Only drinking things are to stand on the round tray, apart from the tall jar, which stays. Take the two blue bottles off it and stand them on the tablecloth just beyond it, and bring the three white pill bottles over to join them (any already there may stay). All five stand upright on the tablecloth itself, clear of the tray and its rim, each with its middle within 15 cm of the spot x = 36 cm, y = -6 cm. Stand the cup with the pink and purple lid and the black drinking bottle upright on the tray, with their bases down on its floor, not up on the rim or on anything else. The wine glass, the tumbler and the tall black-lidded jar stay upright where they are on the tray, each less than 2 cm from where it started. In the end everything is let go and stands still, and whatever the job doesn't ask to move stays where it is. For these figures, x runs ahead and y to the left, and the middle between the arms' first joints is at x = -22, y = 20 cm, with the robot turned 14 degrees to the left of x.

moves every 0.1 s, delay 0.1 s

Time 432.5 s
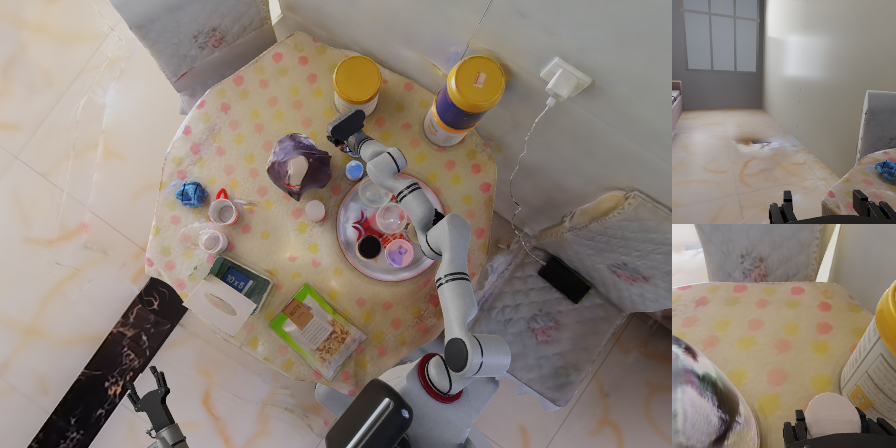C585 R493863352463580548580500560050e551787268 L373832185445528579581495558063e470819113

R500500500500500500512
R502501500
R501501500
hold
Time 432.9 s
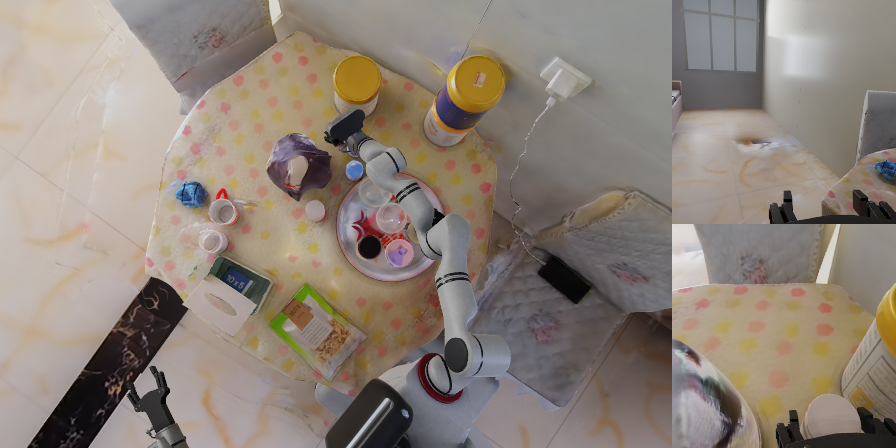C585 R493863352463580548579500561062e552787268 L373832185445528579581495558063e470819113

hold
R502497498
R503493496
R508489494
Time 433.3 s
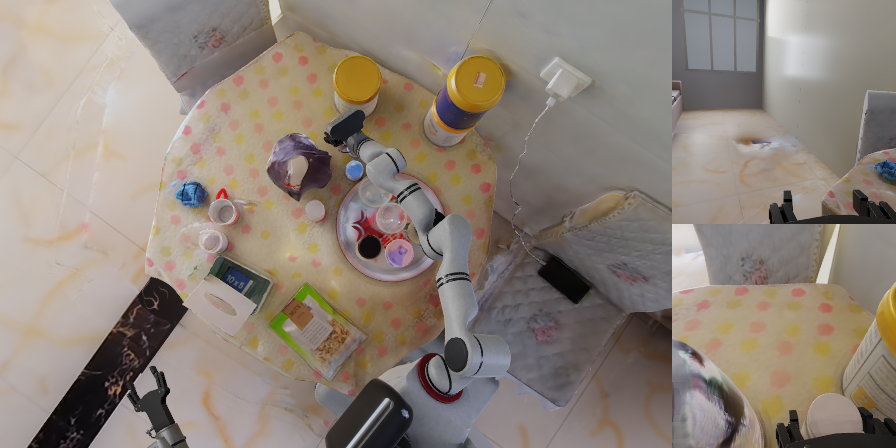C585 R493862351463580548580501560062e554787268 L373832185445528579581495558063e470819113

R511486492
R514481489
R517477486
R519473483
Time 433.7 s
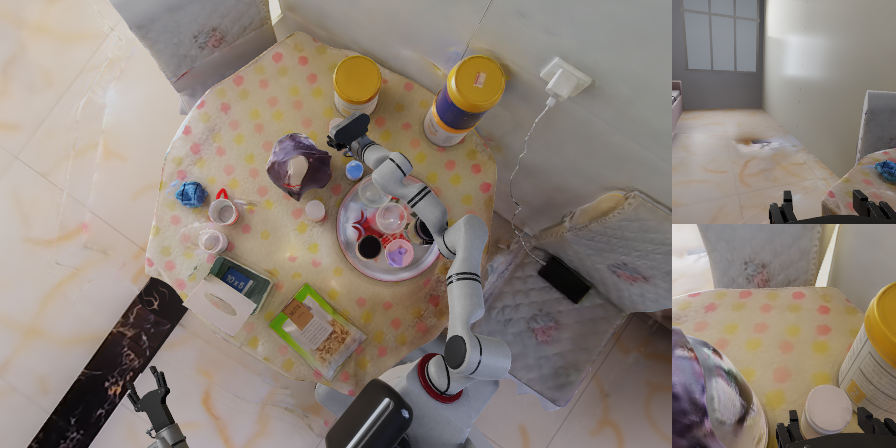C585 R496854346462580547579501561062e564787268 L373832185445528579581495558063e470819113

R522470481
R524467478
R525466476
R526467474
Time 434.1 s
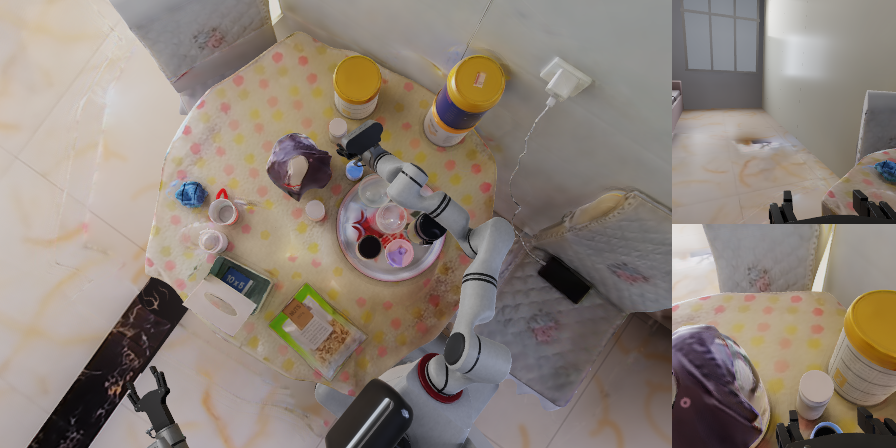C585 R504840336462579548580501561062e577784267 L373832185445528579581495558063e470819113

R527468473
R526470473
R525471473
R520478478
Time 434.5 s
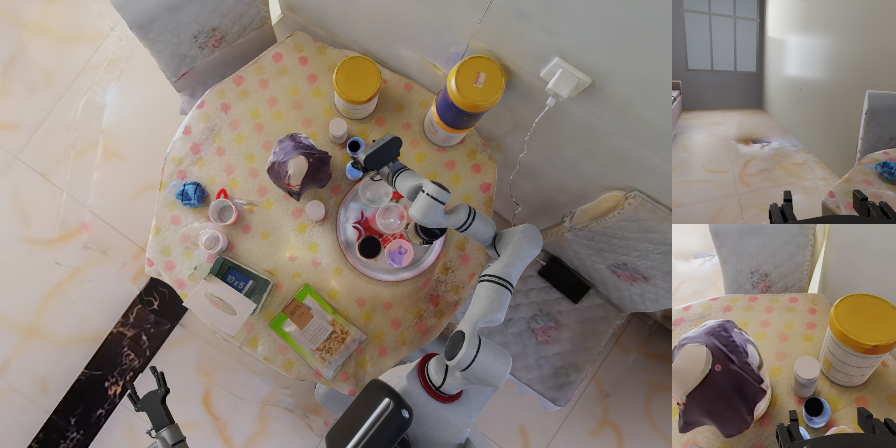C585 R513827325462579548580501561062e588780265 L373832185445528579581495558063e470819113

R516485484e512495495
R509493492e505500497
R504499498
hold
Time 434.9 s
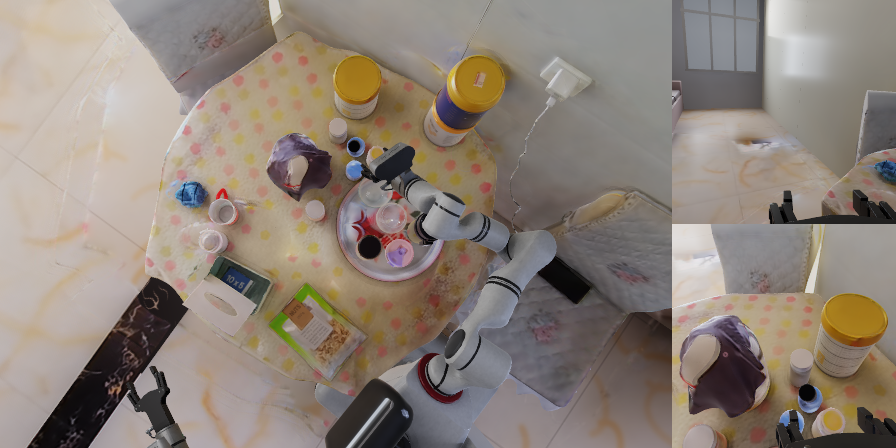C585 R517823321463580548580500560062e592777264 L373832185445528579581495558063e470819113

hold
hold
hold
hold
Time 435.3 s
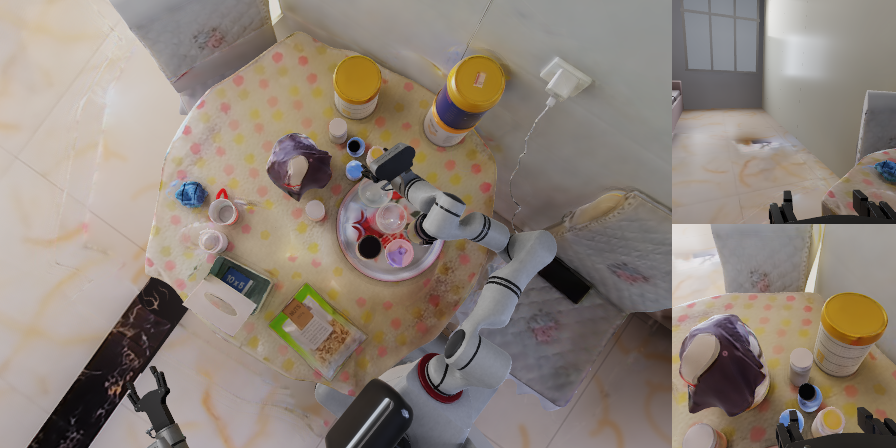C585 R517823321463580548580500560062e592777264 L373832185445528579581495558063e470819113

hold
hold
hold
hold
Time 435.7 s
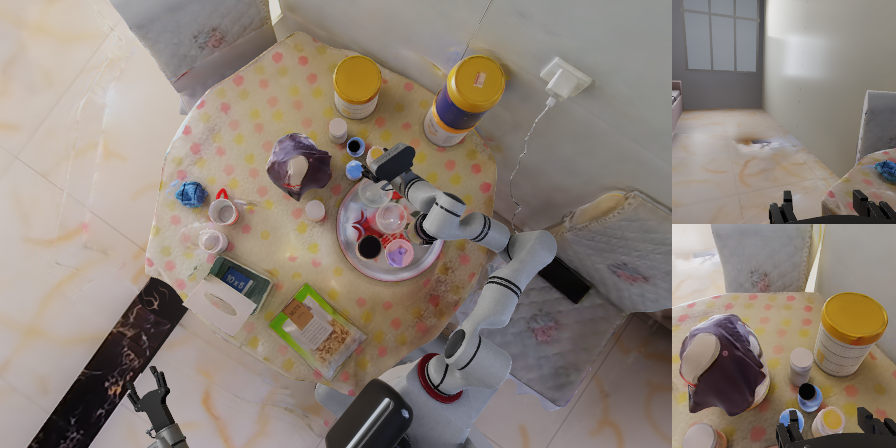C585 R517823321463580548580500560062e592778264 L373832185445528579581495558063e470819113

hold
hold
hold
hold
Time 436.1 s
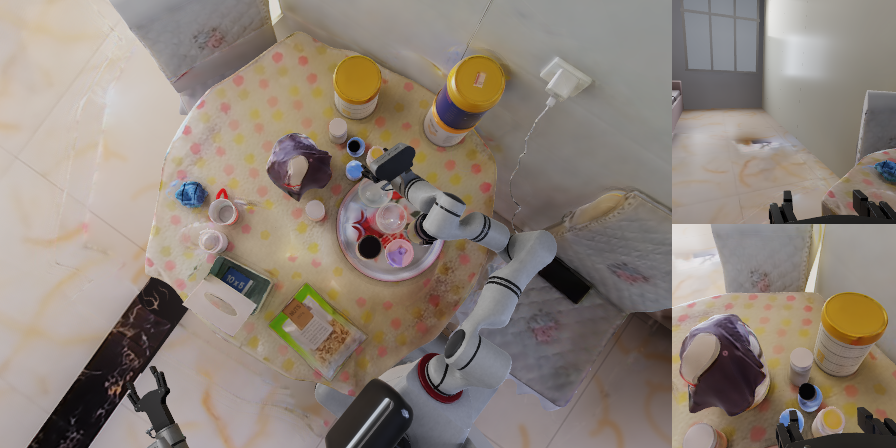C585 R517823321463580548580500560062e592778264 L373832185445528579581495558063e470819113

done
